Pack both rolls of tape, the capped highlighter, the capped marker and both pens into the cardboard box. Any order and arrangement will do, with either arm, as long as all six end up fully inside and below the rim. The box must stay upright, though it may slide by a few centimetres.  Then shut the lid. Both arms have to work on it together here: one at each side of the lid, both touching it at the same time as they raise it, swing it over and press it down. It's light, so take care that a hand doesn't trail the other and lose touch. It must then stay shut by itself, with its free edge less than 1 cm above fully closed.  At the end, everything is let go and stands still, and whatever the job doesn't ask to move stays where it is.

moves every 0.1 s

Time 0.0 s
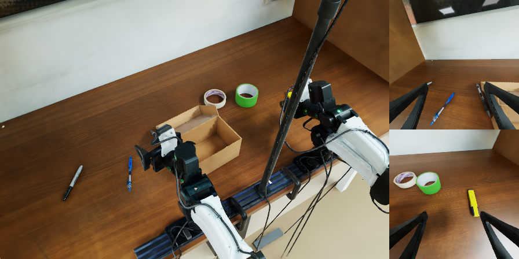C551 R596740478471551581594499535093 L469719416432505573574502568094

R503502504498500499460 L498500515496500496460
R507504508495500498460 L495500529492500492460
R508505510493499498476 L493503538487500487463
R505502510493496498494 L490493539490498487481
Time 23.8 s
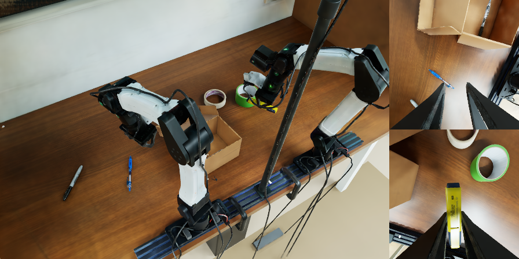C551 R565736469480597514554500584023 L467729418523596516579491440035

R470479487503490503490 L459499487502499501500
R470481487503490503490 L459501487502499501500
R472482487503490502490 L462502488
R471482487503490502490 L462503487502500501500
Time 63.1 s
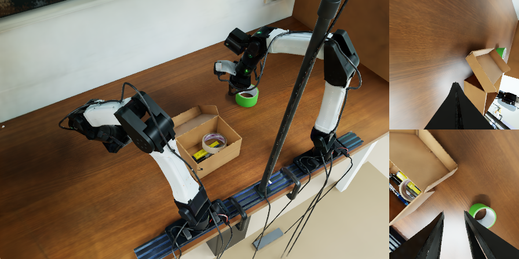C551 R539729480466594505513500599036 L453744436541578547563439547000

R522511521498496501500
R523514522498495501500
R519514516497496501500
R519518516497495500500
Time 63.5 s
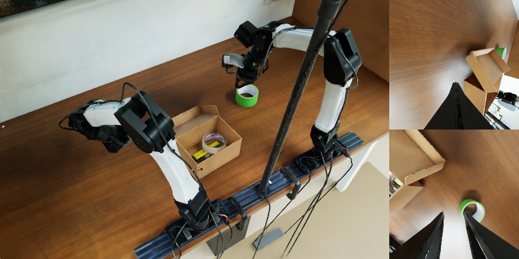C551 R545729489464593506513498599036 L453744436541578547563439547000

R520523519496496500500
R523525524496497500500
R523525524496497500500
R520523521496496500500
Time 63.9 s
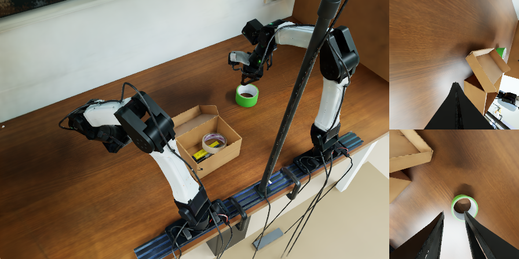C551 R552734498465594505515500599036 L453744436541578547563439547000

R518521520497496501500
R515517520498496502500
R513514521499496503500
R511513520499497503500
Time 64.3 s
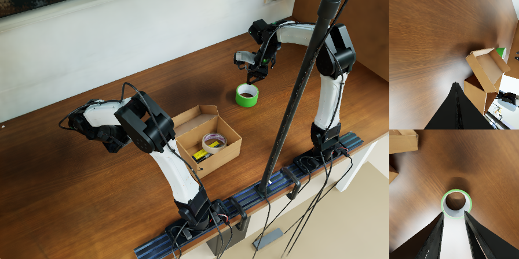C551 R559739505466594504515501599036 L453744436541578547563439547000

R511512519499497503500
R506509512499497503500
R505509511499497503500
R504508511499497503500
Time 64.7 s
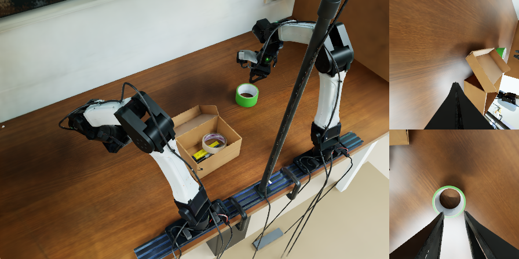C551 R561741509466594504514501599036 L453744436541578547563439547000

R504508510499498503500
R504508509499498502500
R504508508499499502500
R504508508499499503500
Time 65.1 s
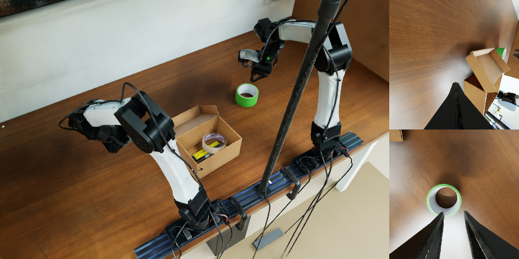C551 R563742511466594504514501599036 L453744436541578547563439547000

R505508508499499503500
R504508508498499503500
R502507506498499502500
R501506505498498502500
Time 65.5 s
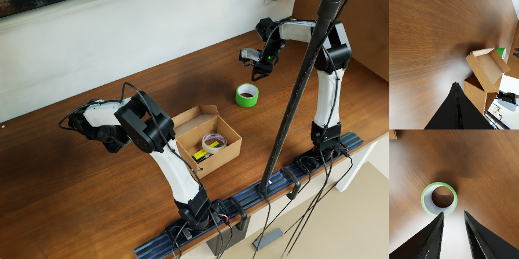C551 R564743514466594505515501599036 L453744436541578547563439547000

R502506503499498502500
R502506502498499502500
R502507500498499502500
R502507500498499502500
R502507500498499502500
R501507500498499502500
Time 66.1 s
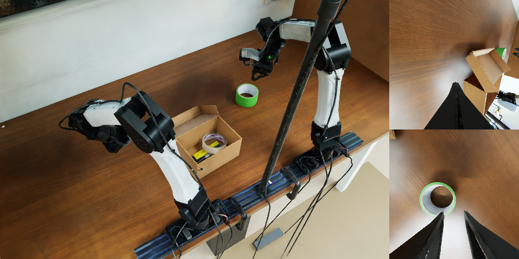C551 R564743515466594505515500599036 L453744436541578547563439547000

R501507500498499502500
R501506499498499502500
R500504498
R500503498
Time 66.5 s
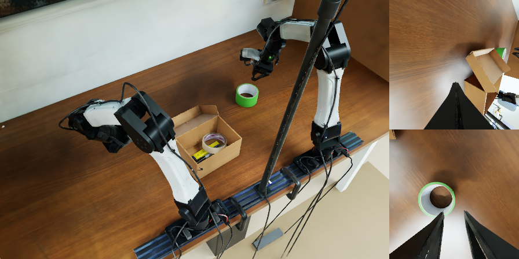C551 R565744515464593504515502599036 L453744436541578547563439547000

R500503497
R501503498
R501503498
R502503498
R501502498
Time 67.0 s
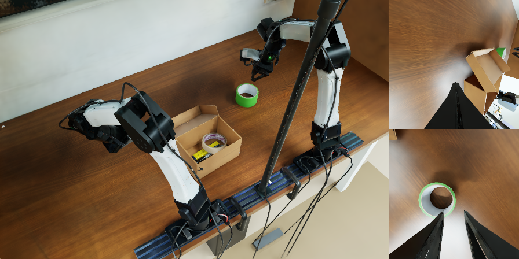C551 R564744515463593503514502599036 L453744436541578547563439547000

R501502498
hold
hold
hold
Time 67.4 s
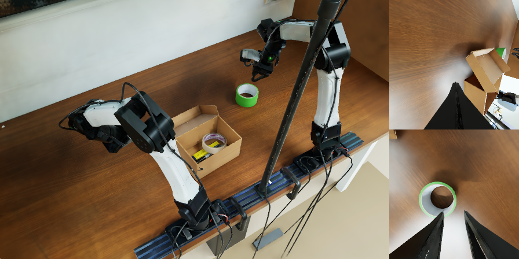C551 R565744514464593503514502599036 L453744436541578547563439547000

hold
R497510501
R493520503
R494519501
R495519499
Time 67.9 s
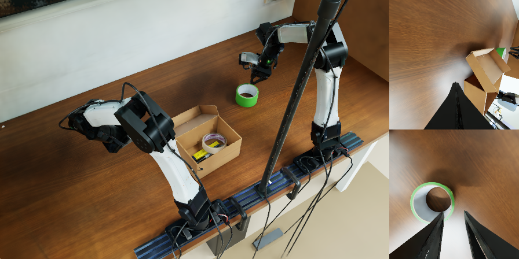C551 R564750516463593503514502599036 L453744436541578547563439547000

R493515499
R492515499
R493515497
R494513498
